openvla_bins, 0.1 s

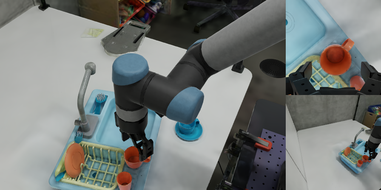R -24 143 833, 1 69 72, 60 58 -56, 73. Camera 887, 0 -69 -73

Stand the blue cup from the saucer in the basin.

128 128 128 128 128 128 219
